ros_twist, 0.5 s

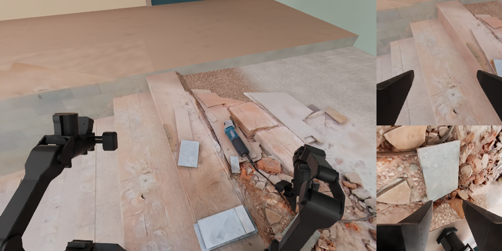R 187 -461 70, -55 -9 -83, -69 -51 51, 40. L 353 303 293, 79 1 -62, 1 -100 0, 86. Camera -84 -51 828, 69 3 -73, 4 -100 -1

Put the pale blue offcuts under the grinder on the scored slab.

right_twist: {linear: {x: -0.006, y: -0.001, z: -0.039}, angular: {x: 0.06, y: 0.13, z: -0.04}}
right_gripper: {position: 0.039}
left_twist: {linear: {x: 0.000, y: 0.000, z: 0.000}, angular: {x: 0.00, y: 0.00, z: 0.00}}
left_gripper: {position: 0.086}
